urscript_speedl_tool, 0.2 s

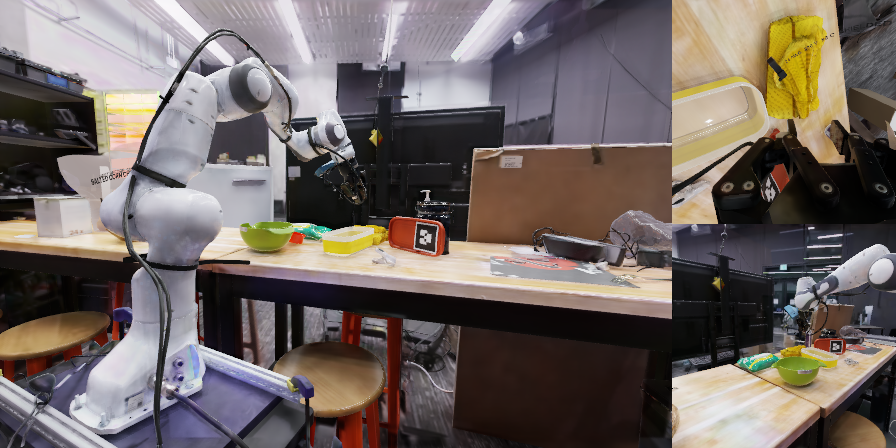R 99 55 1210, 39 90 18, 59 -39 71, 44. Camera 234, 0 13 99, 100 -1 0

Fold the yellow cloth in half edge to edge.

speedl(in_tool([-0.024, -0.002, -0.021, 0.24, 0.22, -0.18]), a=5)
rq_move(127)
